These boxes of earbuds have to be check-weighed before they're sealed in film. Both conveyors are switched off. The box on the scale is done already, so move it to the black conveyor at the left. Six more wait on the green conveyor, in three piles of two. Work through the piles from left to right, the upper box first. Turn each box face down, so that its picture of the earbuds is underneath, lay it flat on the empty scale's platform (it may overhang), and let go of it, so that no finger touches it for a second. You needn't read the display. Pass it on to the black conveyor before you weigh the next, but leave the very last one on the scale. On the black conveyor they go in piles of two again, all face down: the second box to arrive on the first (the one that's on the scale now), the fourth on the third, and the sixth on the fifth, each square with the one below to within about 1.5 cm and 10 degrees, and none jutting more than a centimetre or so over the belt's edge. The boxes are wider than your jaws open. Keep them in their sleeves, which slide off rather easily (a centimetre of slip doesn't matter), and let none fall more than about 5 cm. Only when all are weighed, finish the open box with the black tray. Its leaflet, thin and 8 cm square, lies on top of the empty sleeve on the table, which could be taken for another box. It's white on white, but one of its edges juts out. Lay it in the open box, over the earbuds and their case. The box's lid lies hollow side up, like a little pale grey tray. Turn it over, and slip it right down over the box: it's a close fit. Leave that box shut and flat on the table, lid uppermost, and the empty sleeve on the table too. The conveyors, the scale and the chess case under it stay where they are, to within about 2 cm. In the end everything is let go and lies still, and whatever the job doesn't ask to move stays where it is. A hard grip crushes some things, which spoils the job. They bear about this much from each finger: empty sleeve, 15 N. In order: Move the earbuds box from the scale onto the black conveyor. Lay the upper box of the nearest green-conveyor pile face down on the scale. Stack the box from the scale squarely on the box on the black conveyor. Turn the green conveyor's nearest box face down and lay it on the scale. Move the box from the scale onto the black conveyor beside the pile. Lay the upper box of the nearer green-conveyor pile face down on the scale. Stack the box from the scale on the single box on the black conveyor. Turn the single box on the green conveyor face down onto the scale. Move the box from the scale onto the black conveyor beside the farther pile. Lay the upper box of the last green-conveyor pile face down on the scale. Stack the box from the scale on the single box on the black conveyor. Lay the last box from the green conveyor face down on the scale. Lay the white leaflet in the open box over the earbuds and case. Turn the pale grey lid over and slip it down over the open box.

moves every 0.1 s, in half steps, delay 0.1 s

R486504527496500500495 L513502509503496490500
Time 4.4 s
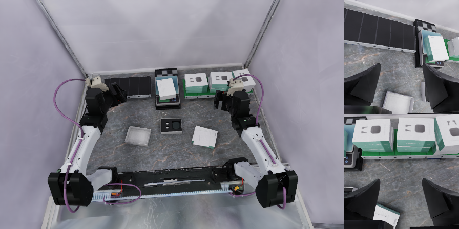C560 R565685387493538592600502507084 L432675389507533594593465506084

R475508553492500499495 L527504516505492480500
R467508572490500499500 L537504522508490472500
R458492588494502500495 L547510525512488467500
R456476589500504500500 L547512525514486463500
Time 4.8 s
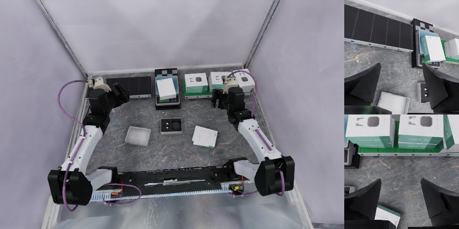C560 R562694394492550586600501509079 L437678391507533594590457508084

R456458587506506502500 L545510523516484465500
R456462589504506502500 L547508523518482463494
R456472589500508502500 L547504525520482461494
R461476582498508502500 L543500525520482461495
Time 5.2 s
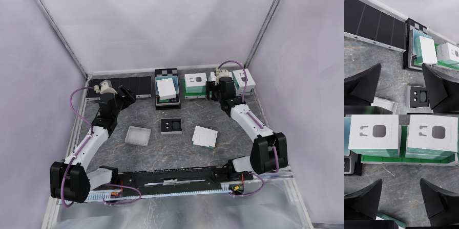C560 R556693405492552585600500509076 L444684392506530595584446511081

R459484580496506502492 L543502525520480461500
R459488578492506501492 L545500525521480459500
R459490574492506501494 L545498523520482461500
R457492575492506501495 L543502523521482459500
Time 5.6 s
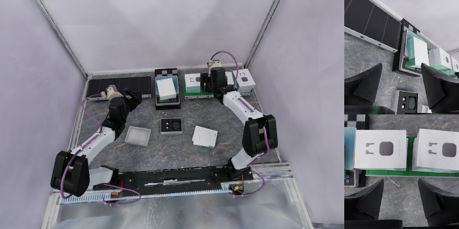C560 R549693418492556583600500509069 L451689394504526597574434514078

R457494573490506499495 L541500523521480459500
R459494574490506499500 L541500521521480459500
R457494575490506499495 L541502519520480461494
R457500571488506499500 L539502516521480459494
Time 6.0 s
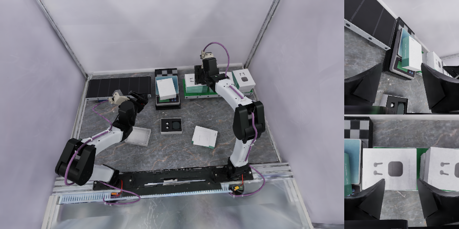C560 R543695430493560579600500509064 L458694396501521598562423516078

R457500573488506497500 L539504516521480459500
R469498550490506497500 L525494514518484467500
R485498521492506498500 L533502514518482463500
R498496494494506500500 L543508515521480457500
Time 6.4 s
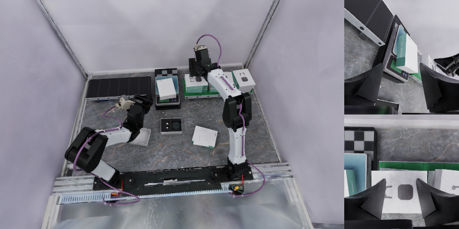C560 R536696442493564576600500509060 L465698398496517599550415516073

R500484494500506500500 L563526516521478449500
R498478502504506500500 L571534518521478447500
R498476504506506500500 L545498519523480453500
R498476504506504502500 L540474527527480452494
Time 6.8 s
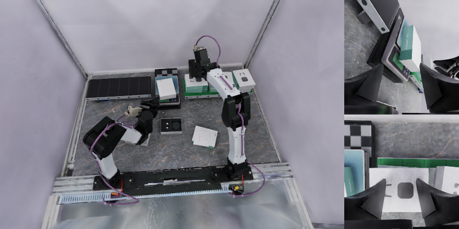C560 R537698441495567574600499508060 L475712398491516598534408518073

R496480504504504502500 L537464524527480452494
R498486502 L545478525525482455495
R500488502 L537488514516488467500
L529488512514488471500
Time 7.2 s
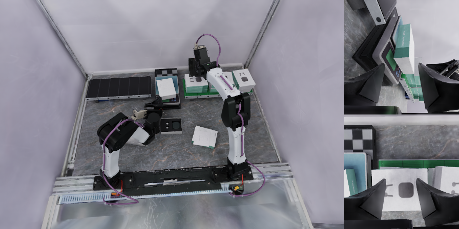C560 R536695441495566575600500506060 L480712401486510599519403513067

R500504498 L523482513514488473500
L529484516514490475500
L529494512511492479500
L525496510509492483500
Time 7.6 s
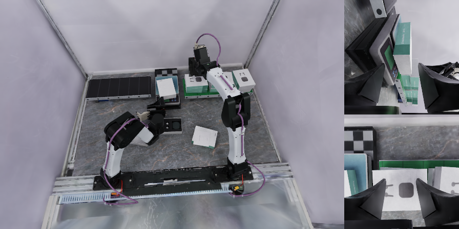C560 R536695441496566575600500506060 L483713402482508598508401509067

L523492509509494483500
L523492509509494483500
L524494507507494482500
L522492507507496486500
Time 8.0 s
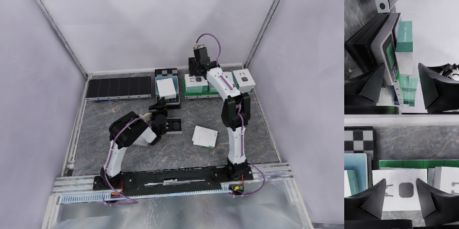C560 R536695441496566575600500506060 L484714402480507598503400507067

L520492507505498488500
L516490507504500492500
L515490509504502494500
L515490509504502494500
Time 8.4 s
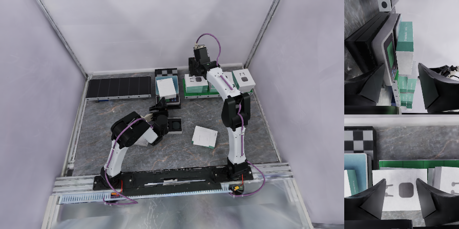C560 R536695441496566575600500506060 L485714402478506597500400506067

L515490509504502494500
L516490507504502494500
L512492505
L510492503
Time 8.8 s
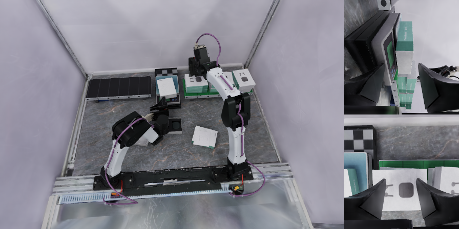C560 R536695441496566575600500506060 L486714403477505597499400505067

L506494500
L506494500
L504494500
L504494500
L504496500
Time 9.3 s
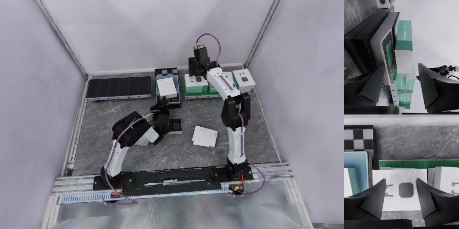C560 R536695441496566575600500506060 L487713404478505597498400505067

hold
hold
hold
hold
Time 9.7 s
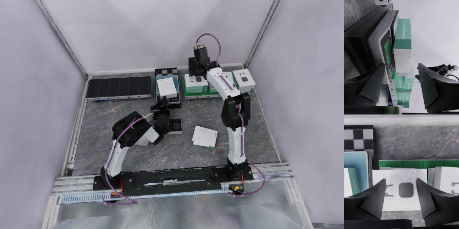C560 R536695441496566575600500506060 L488712404479504598496400503067

L494506498
L492510498496498506500
L492510498496498506500
L494510496496498504500
L494510498496498504500
L494508498496498504500
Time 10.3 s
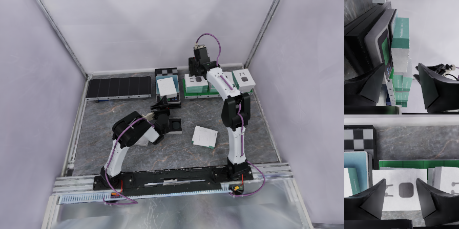C560 R536695441496566575600500506060 L488712404480504598496400503067

L494508498
L494504498
L496502498
L496500498
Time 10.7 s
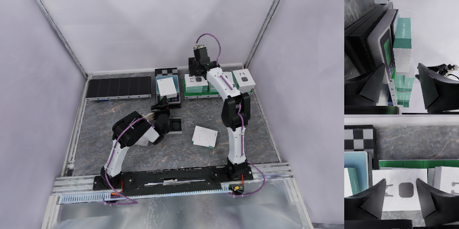C560 R536695441496566575600500506060 L488713404479505598497400504067

L496500498
R496508530 L498494498498496502500
R492514558500498500500 L502486498496494502500
R489524583 L504478500494494504500
R490534592498496498500 L506468502494492502500
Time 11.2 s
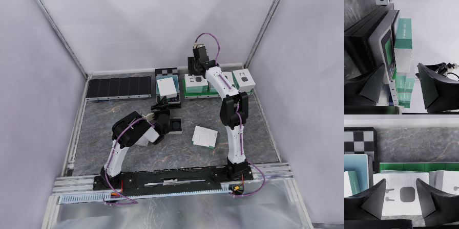C560 R535696445495566575600500506060 L487713403478507597498400506067

R498546556 L508466504498494498500
R506550524 L510468507502496494500
R519536479498500498500 L509474515504498494500
R520506467 L506476524506498494500
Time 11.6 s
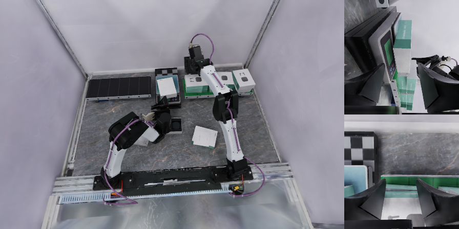C560 R531705454494567574600500508060 L487713403476510597501401510067

R523500445500504498500 L506474530508500493500
R522502435494504498500 L504476536508500493500
R522500435492506496500 L504486534508500495500
R524494437492506496500 L502492536508500497500
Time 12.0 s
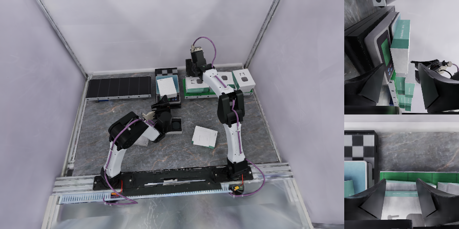C560 R533704449493563577600501508060 L487711404475509596500400509067

R520486437490506495500 L506496530506502496500
R518480439490506495500 L509496523506502498500
R513480453490504495500 L509492519506502498500
R512474461492504498500 L509490519506502498500
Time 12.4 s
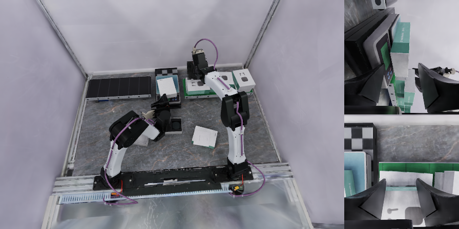C560 R535702442494564576600500508060 L487711406475509596499400509067

R512470471494504498500 L509490519506502498500
R512464475496504498500 L509490519506502498500
R509460477 L507492514
R509456479 L503496508
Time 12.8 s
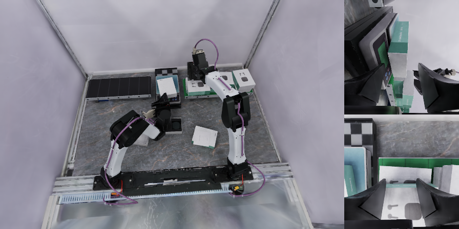C560 R535702440494566575600500507060 L488711408475507597498400507067

R509450481 L502496504
R509448483
R509444485
R509448489
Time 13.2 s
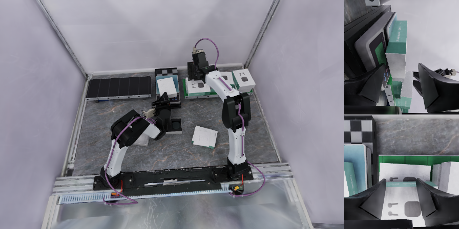C560 R535700438495568573600499508060 L488710409476506597498400506067

R509450491504504500500
R508452493504504500500
R508454495506504500500
R506454494506504500500
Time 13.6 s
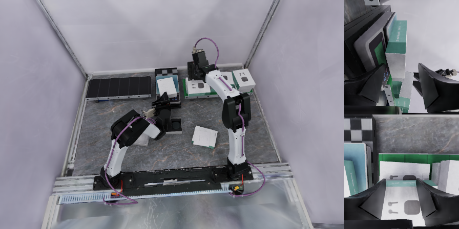C560 R535700437495568573600499508060 L488710409476506597498400506067

R506456496506504502500
R506458498506504502500
R504464502508504502500
R502474506508504502500
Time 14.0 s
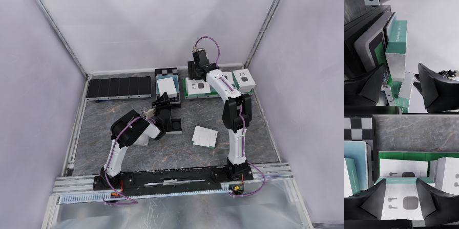C560 R536696436496568573600499507060 L488710409476506597498400506067

R501488508506504502500
R499500508
R498504508
R498504508
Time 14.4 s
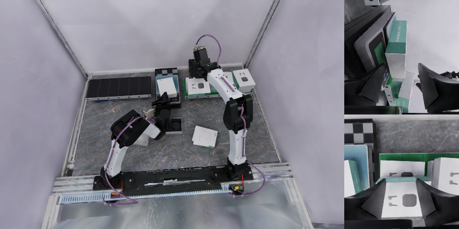C560 R536694436497567574600499505060 L488710409476506597498400506067

R498504508
R498504506
R498506504
R498508502
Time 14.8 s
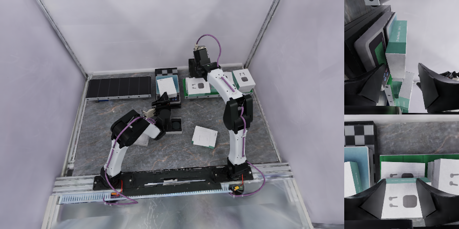C560 R536693437496566575600500505060 L488710409476506597498400506067

R500508500
R500510500
R500510498
R500510498
R500510498
R500510498
R500510498
R500510498
R504514472 L498502506
R507516446 L495502512
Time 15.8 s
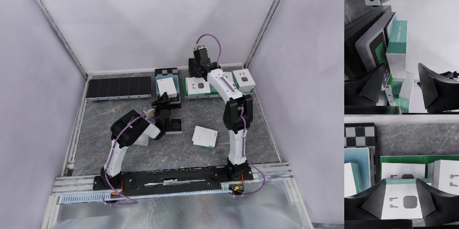C560 R536693437496565576600500505060 L488710409476506597498400506067

R508512444 L495502512
R505484452 L497504516
R503474460508498502500 L501504516
R501494480 L501504520
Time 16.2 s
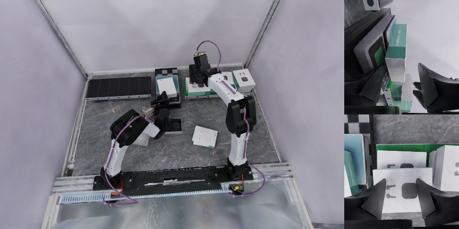C560 R537698430497568573600499505060 L486710410475506597498400506067

R500502500 L501502520502502502500
R497494514506500502500 L503502514
R497500520506500502500 L505504512
R499510518 L505500510
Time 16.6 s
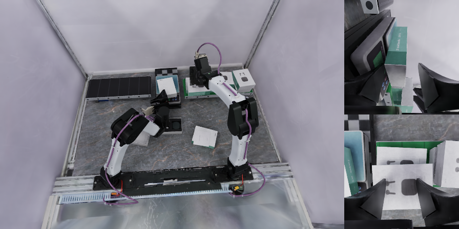C560 R537699428496567574600499506060 L486711413474506596497400505067

R499514522 L505496510
R499516522 L503496510
R501514522 L503498508
R498514528 L506500504
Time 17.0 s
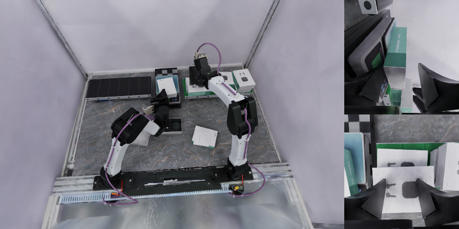C560 R537700429496567574600500506060 L485710415474505596497400505067

R498516530 L506502502
R496518526 L506502502
R497518518 L506502502
R497518512 L504502502
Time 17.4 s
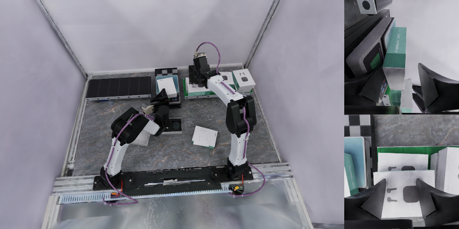C560 R536700432497566575600500505060 L486710415475505597497400505067

R497518512
R497516512
R497516512
R499516508
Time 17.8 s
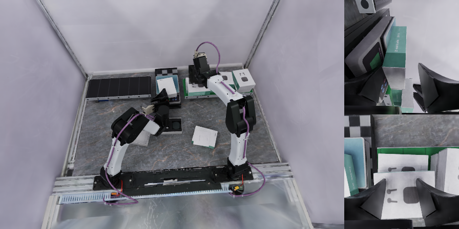C560 R536700432497566575600499505060 L486710415475505597499400505067

R500516506
R500516504
R500516504
R500502506 L500506500500500500460
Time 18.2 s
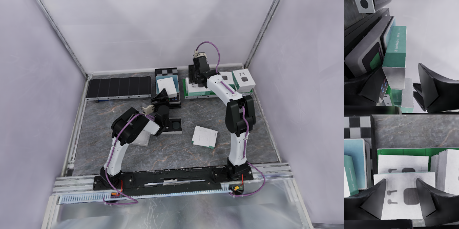C560 R536700433497565576600499505060 L486710415475505597499400505067

R501488510 L502512500500500500460
R501472512 L500510500500500500460
R504458506 L502500500502500498465
R506444492501504512500 L500500500500500498465
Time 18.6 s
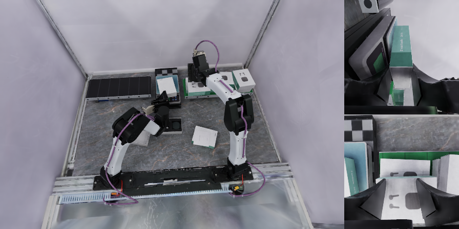C560 R535699436495566575600501506060 L486712415476505597499400505036

R509434479506510526500 L500500500500500498465
R514434463510516539500
R515424451515520549500
R511412451521522553500 L502480498
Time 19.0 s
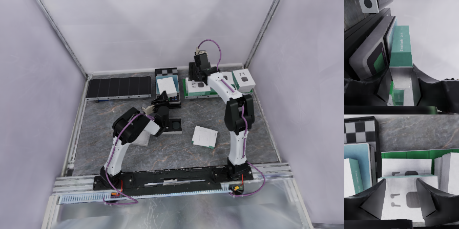C560 R536699433492566574599511501060 L486712415476505597499400504036

R505408458526524558500 L502458498
R502420462528524560504 L484444507496506500490
R505434460526524560500 L465428516494512500490
R507442460525522556505 L438432522494514498490
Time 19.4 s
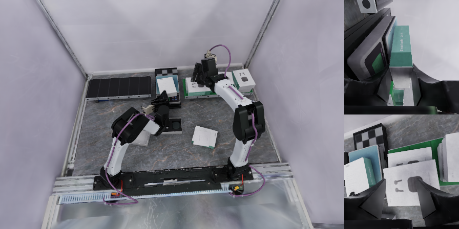C560 R537694427487559580595532493062 L486711416477507597500400507036

R506440466525520552500 L418442523498512494490
R504436470525518546500 L419456517502512492490
R504438472525516544500 L425468515502514492490
R506444470523516544500 L429464514505516490490
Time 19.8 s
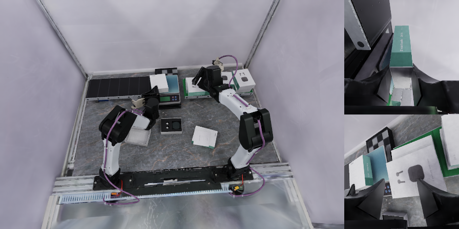C560 R538693421483551584585551486065 L472708422480512597502401513036

R508448468523516542500 L427456513507516490490
R510452471521516541500 L415458515506512492490
R508452470521516541500 L413458515506512494490
R508452472521516541500 L415458515506512496490
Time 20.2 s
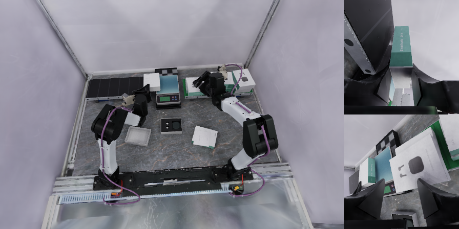C560 R538693416481543589573566484065 L458709427488516598499401516036

R507454478520514533500 L440460504506510498490
R509458477520514533500 L442470504506512498490
R510462475522516537500 L443474506506514498490
R510468471520516535500 L449472507508516499490
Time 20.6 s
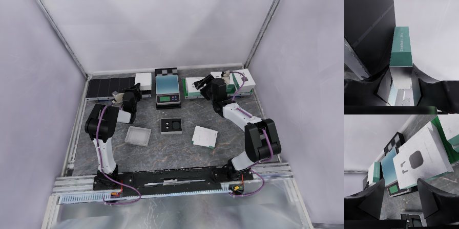C560 R538693413480536591561577483065 L447710430492519598499402519036

R510472469521520541505 L464472504508510499490
R510472471525524548505 L480472501508504501490
R512478471527526554505 L496472498508502501490
R506482472529526556500 L500472498508500501490
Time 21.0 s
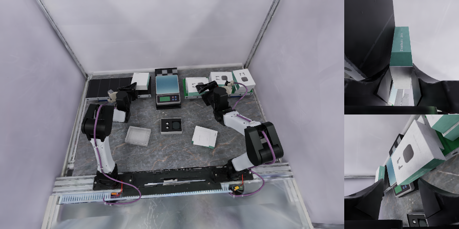C560 R540697408483530594548586481069 L442710430496519598499402519036

R505484484530526558500 L498472498508500501490
R506492494532526558500 L498470498508498501490
R508506501527524550500 L498472498508498501490
R508500502523520542500 L498472498508498499490
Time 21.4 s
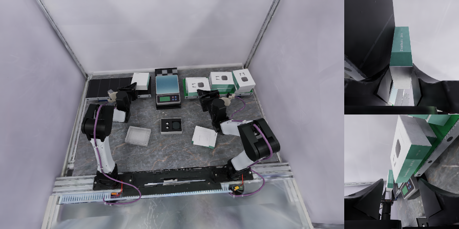C560 R540703406488521597525595483070 L442710430496519598499402519036

R504480504526516534500 L498472498508498499490
R504470504524512528500 L498474498508498499490
R504476500521510523500 L498474498508500499490
R504484496515508517500 L500478498508500499490
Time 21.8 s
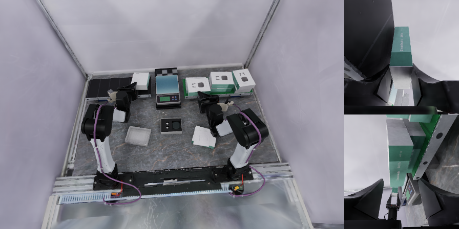C560 R541708407492513599510599488070 L442709430496518598499402518036

R502488496513508515500 L500484498
R500490494511506513500 L500490500
R500494494509506513500 L500494500
R502494494507506510500 L500496502
